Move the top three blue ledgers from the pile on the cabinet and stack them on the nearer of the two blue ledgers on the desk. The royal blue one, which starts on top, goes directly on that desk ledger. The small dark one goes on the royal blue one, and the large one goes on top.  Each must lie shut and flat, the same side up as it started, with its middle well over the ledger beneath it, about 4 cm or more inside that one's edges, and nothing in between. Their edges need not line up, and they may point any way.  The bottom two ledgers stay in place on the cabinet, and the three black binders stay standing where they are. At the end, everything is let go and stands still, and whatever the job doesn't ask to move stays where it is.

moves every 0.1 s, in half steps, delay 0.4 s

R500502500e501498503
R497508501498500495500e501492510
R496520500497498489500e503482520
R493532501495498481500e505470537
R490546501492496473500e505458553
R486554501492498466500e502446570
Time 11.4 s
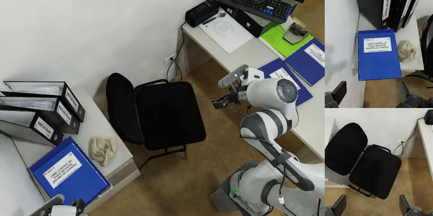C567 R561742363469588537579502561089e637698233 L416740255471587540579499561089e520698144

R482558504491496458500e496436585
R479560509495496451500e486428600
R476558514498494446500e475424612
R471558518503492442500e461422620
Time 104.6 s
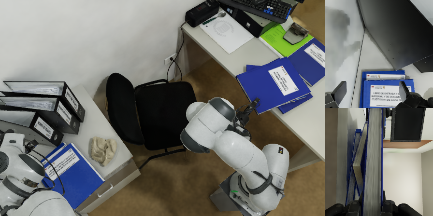C567 R633824396568498573498400499029e541717323 L351780313472591530574500568089e456681223

R497498501498500503528
R497498501498500503528
R497498501498500503522
R492506498496500503510
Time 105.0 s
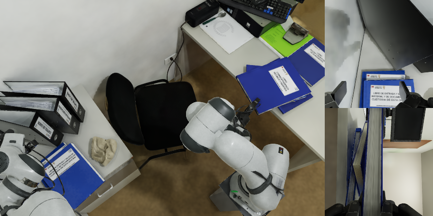C567 R633824396568498573498400499029e541717323 L351780313472591530574500568089e456681223

R488514493494500503500
R489514491494500503500
R490514492494500503500
R493514492495500502500
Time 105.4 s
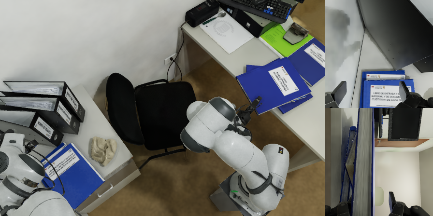C567 R635822397568496573498400497057e542716324 L351780313472591530574500568089e456681223

R495512493
R497510494
R497506496
R499504497
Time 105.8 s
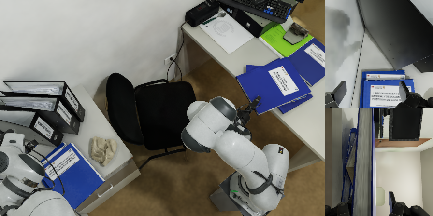C567 R634822397568498573499400498057e542716323 L351780313472591530574500568089e456681223

hold
hold
hold
R485500485
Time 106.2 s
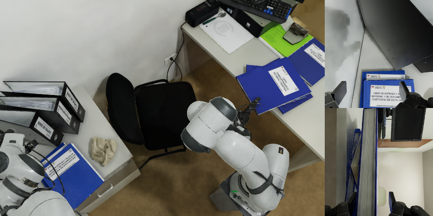C567 R633823396568499573500400500057e542715323 L351780313472591530574500568089e456681223

R469500469
R455498454
R445492447
R440476448
R444466453
R459464463
R456444464
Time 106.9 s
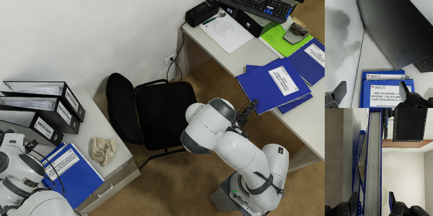C567 R629826393568501573500400501057e541715321 L351780313472591530574500568089e456681223

R449426465
R461436471
R474454476
R492472482
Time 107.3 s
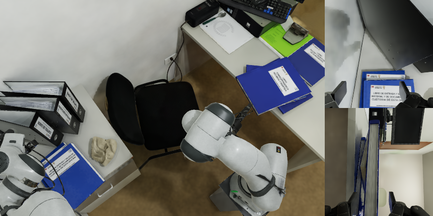C567 R621823387567500574499400501057e540710314 L351780313472591530574500568089e456681223

R504482489
R507486492
R504490497
R500494500
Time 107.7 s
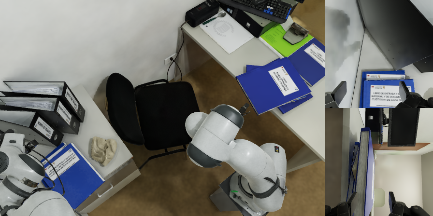C567 R614817384567501574500400501057e544702309 L351780313472591530574500568089e456681223

R497496501
R497498501
R496498503
hold
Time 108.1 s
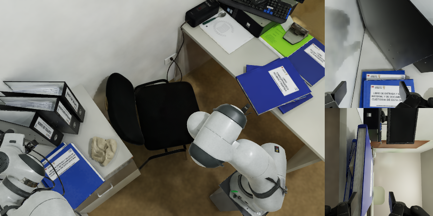C567 R615815383568500573499400500057e545700309 L351780313472591530574500568089e456681223

hold
hold
hold
hold
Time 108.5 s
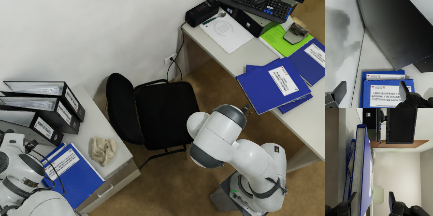C567 R615815383568499573499400499057e545700309 L351780313472591530574500568089e456681223

hold
hold
hold
hold
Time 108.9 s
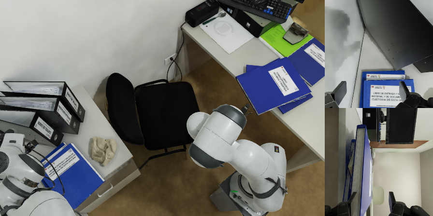C567 R615815383568499573499400499057e545700308 L351780313472591530574500568089e456681223

hold
hold
hold
hold
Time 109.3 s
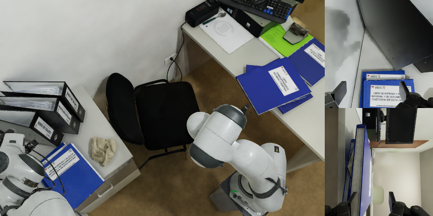C567 R615815383568499573499400499057e545700308 L351780313472591530574500568089e456681223

hold
hold
hold
hold
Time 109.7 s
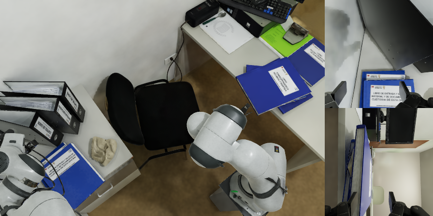C567 R615815383568499573499400499057e545700308 L351780313472591530574500568089e456681223

done
